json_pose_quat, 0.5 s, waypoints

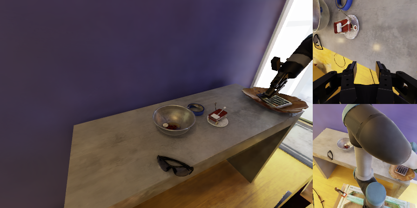R 361 15 144, 3 64 -77, 6 -77 -64, 36. Camera 120 759 452, 75 -39 -54, -47 -88 -2
{"arm": {"position": [0.361, 0.015, 0.144], "rotation": [0.340, -0.940, -0.022, -0.024], "gripper": 0.036}}

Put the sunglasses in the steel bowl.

{"arm": {"position": [0.343, 0.226, 0.141], "rotation": [0.214, -0.968, -0.128, -0.016]}}
